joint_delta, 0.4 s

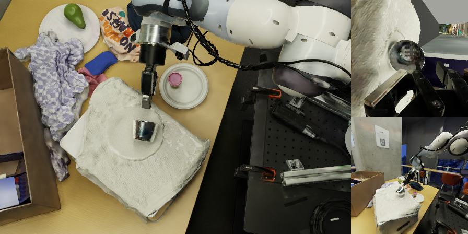R joints 0 60 -26 -75 80 77 -49, 665 41 247, -5 94 -33, -1 33 94, 33. Camera 513 372 1274, 6 -29 -96, -98 -19 0

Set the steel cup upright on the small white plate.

R535479499443518536485501
